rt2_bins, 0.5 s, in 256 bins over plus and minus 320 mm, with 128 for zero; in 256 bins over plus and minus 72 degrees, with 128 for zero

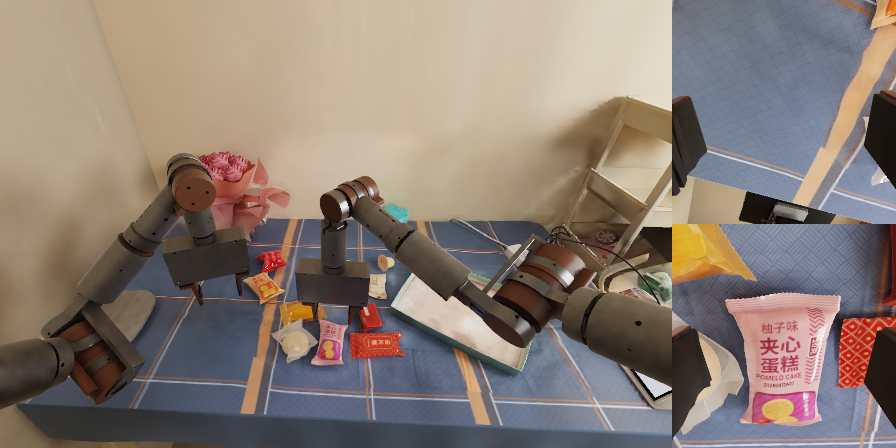R 606 7 66, 0 0 -100, -8 -100 0, 68. L 615 248 124, 0 0 -100, 34 -94 0, 72. Base. Camera 144 0 639, 82 0 -58, 1 -100 1

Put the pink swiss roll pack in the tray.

0 128 128 120 128 128 128 21 128 128 128 128 128 128 0 128 128 128
